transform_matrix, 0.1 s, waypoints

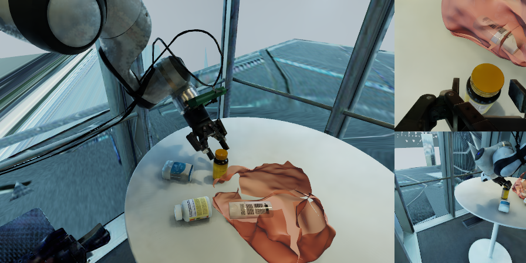R 649 -51 100, -5 -75 -66, -100 6 1, 64. Camera 162 -391 544, 64 56 -53, 67 -75 0
matrix: -0.036 -0.998 -0.048 0.649 -0.663 0.060 -0.746 -0.051 0.748 0.005 -0.664 0.100; gripper: 0.064

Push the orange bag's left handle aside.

matrix: -0.031 -0.998 -0.047 0.651 -0.658 0.056 -0.751 -0.044 0.753 0.007 -0.658 0.125
